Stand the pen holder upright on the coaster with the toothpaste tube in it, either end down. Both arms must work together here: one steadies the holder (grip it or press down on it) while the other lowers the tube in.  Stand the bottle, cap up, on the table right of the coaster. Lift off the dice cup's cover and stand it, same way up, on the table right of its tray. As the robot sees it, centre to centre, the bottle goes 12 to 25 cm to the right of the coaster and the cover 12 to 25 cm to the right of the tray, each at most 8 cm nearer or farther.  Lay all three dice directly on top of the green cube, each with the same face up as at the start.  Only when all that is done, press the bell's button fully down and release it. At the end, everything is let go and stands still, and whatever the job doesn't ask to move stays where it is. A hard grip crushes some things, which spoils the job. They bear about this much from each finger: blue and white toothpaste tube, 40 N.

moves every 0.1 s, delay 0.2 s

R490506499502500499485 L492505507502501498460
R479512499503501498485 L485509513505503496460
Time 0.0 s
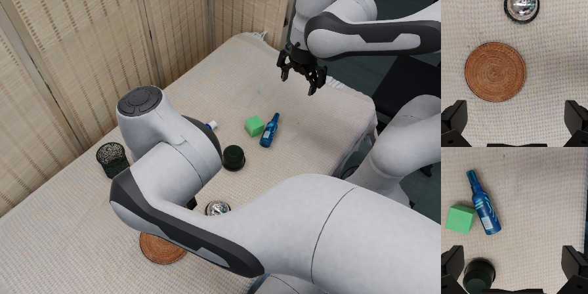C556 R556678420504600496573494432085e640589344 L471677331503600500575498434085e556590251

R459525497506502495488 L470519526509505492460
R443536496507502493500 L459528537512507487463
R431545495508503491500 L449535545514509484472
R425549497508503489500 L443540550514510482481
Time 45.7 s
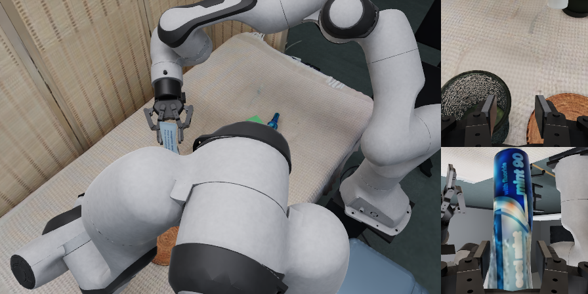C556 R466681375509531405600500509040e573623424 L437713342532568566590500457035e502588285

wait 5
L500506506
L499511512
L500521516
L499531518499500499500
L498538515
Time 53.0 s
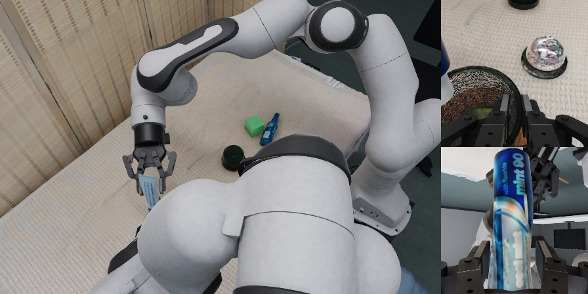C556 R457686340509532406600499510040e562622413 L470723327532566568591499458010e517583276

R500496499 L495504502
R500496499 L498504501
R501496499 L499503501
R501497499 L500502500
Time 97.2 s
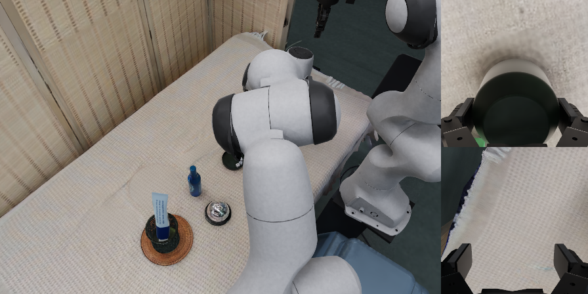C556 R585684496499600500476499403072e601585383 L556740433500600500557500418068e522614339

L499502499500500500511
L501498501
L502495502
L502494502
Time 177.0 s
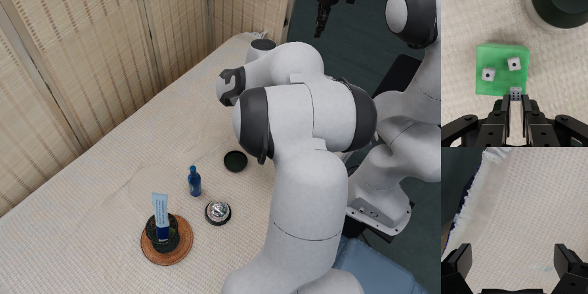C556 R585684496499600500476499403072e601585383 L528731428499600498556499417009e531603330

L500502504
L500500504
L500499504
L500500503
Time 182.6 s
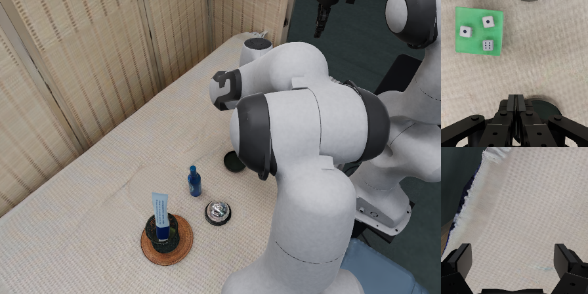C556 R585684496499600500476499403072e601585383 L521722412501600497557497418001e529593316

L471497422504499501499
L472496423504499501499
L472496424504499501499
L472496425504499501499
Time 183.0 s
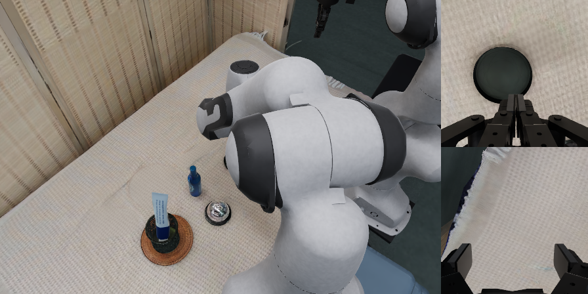C556 R585684496499600500476499403072e601585383 L512722390501600496558496419001e527587302

L472496426504499501499
L472498428504500502499
L472499430504500502499
L479507447505500501499
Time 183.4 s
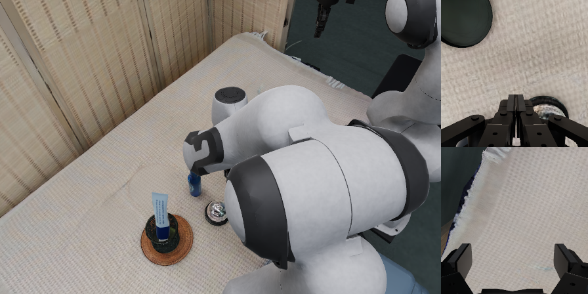C556 R585684496499600500476499403072e601585383 L503723367501600496559496420001e526583286

L485515465505500501499
L492516484504500501499
L495516496503500502499
L496509502502500502499
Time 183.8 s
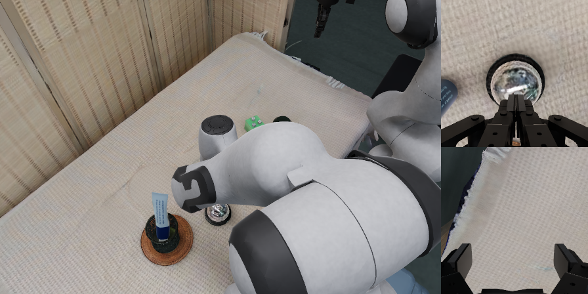C556 R585684496499600500476499403072e601585383 L498726352502600498560497420001e527582276

L495504504
L495502505
L495501506
L495501506
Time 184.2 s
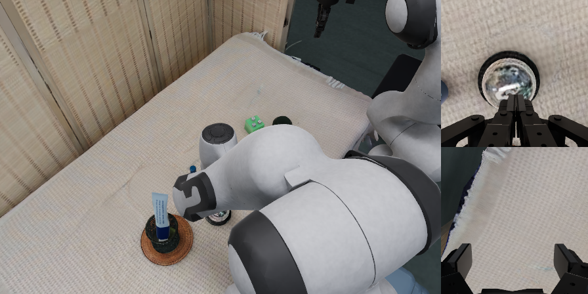C556 R585684496499600500476499403072e601585383 L499727351501600498559498420001e526582276

L495501506
L495501506
L495501506
L495502505
L496502503
L497502502
L498502501
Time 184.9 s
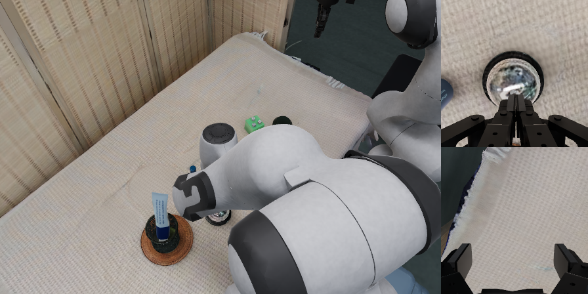C556 R585684496499600500476499403072e601585383 L498727353500600500559500419001e526582277

hold
hold
hold
hold
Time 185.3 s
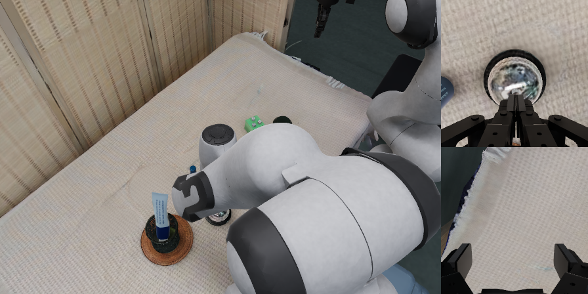C556 R585684496499600500476499403072e601585383 L498728352500600500560500420001e526582278

hold
hold
hold
hold
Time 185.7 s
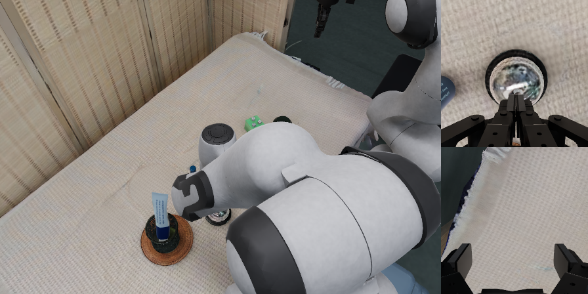C556 R585684496499600500476499403072e601585383 L497728353500600500560500420001e526582278

hold
L501503500
L502506500
L502507501
L501508501
L501509502
L501510502
L501511502
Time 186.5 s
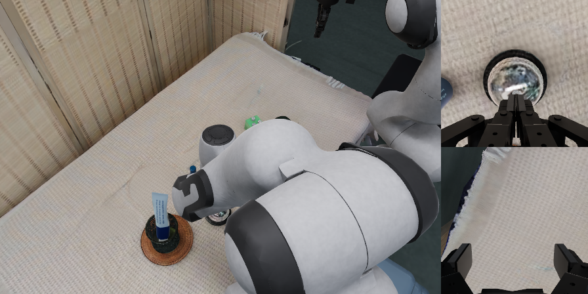C556 R585684496499600500476499403072e601585383 L497730353500600499560499420001e525582280

L501509502
L501509502
L501509502
L501510502
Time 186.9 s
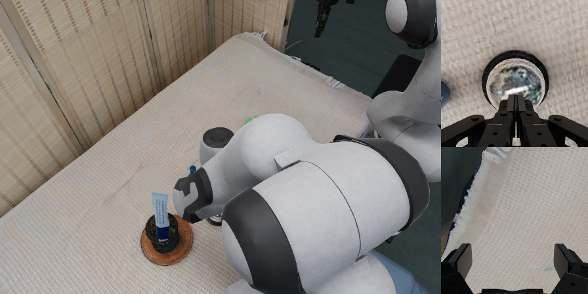C556 R585684496499600500476499403072e601585383 L497732353499600499559499420001e525583283

L501511502
L501511501
L500500500500500500499
L500500500
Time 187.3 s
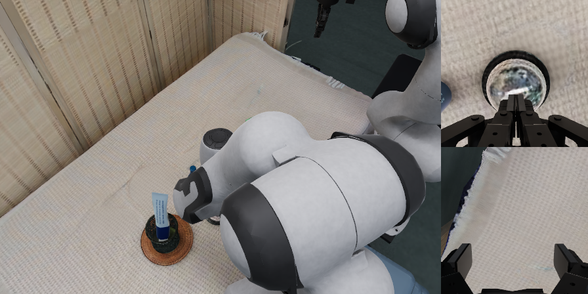C556 R585684496499600500476499403072e601585383 L497733353499600500559501420001e524583284

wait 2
L500491500
L500482500
L500467499
L501454499
L501447498501500500540
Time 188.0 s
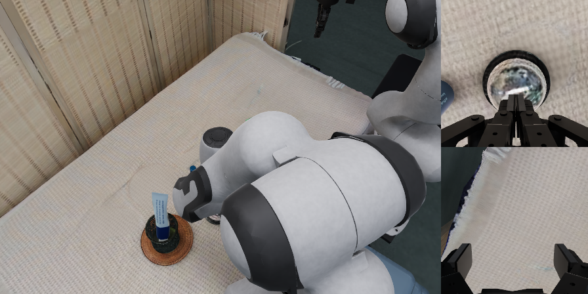C556 R585684496499600500476499403072e601585383 L497731354499600499559500419001e525583281

L502446496502500500540
L503456494501500500540
L503466493501500500540
L503479492500500500540
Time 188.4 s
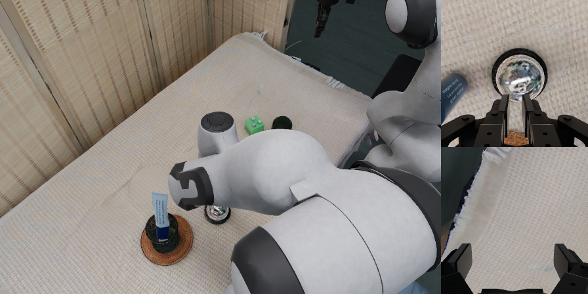C556 R585684496499600500476499403072e601585383 L497718355499600500559500419021e528582270

L502488493500500500540
L502494493499500501540
L502496493499500501539
L502497493499500501530
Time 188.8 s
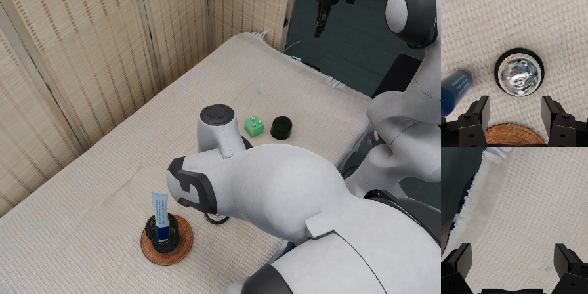C556 R585684496499600500476499403072e601585383 L497713355499600501559501419055e529583264

L502497493499500500522
L501497494499500500514
L501497495500500500505
L502498497
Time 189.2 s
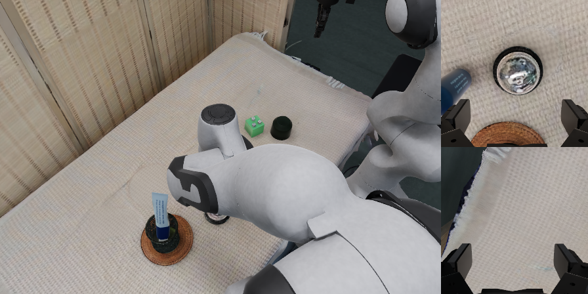C556 R585684496499600500476499403072e601585383 L497713354499600499559500419085e530583263

L502499498
L502500499
hold
hold
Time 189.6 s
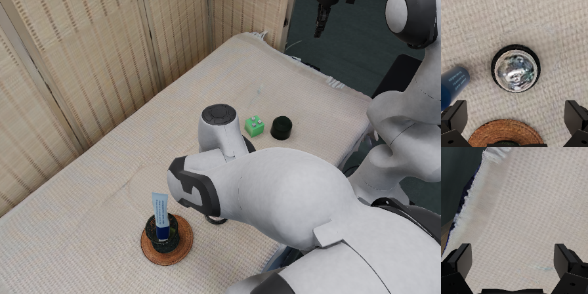C556 R585684496499600500476499403072e601585383 L497712353498600500559501419085e531583262

hold
hold
hold
hold
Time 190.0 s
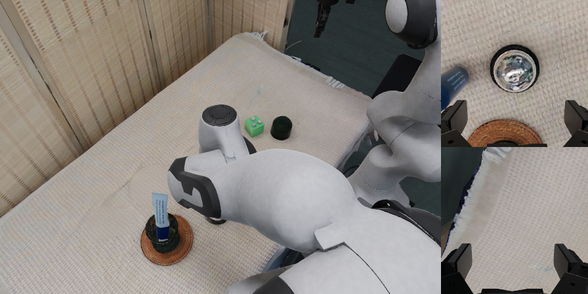C556 R585684496499600500476499403072e601585383 L497712353499600500559501419085e531583261

hold
hold
hold
hold
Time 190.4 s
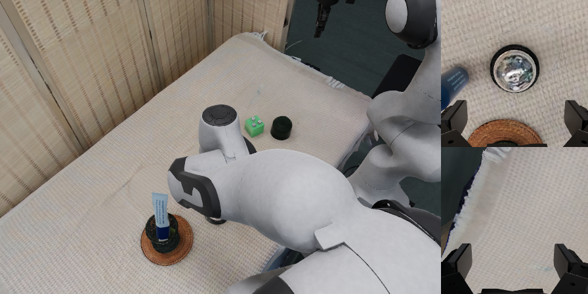C556 R585684496499600500476499403072e601585383 L497712353499600500559501419085e531583261

hold
hold
hold
hold
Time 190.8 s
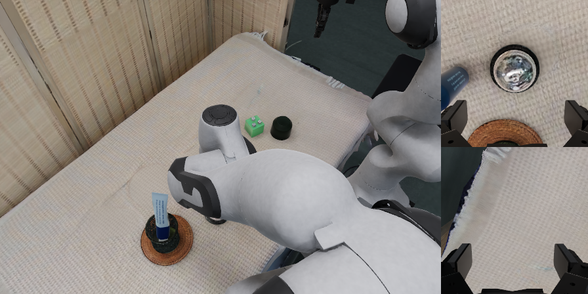C556 R585684496499600500476499403072e601585383 L497712353499600500559501419085e531583261

done
